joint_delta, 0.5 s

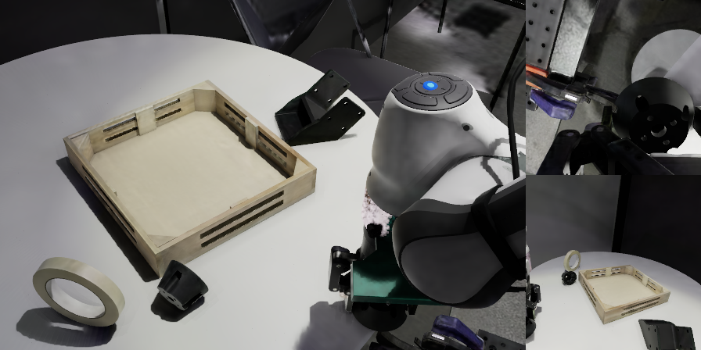R joints -20 -28 13 -174 10 147 54, 291 -54 4, 1 0 -100, 94 34 1, 73. Camera 250 410 650, 30 -67 -68, -91 -41 0

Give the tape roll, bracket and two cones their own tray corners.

R501496500501500489497460
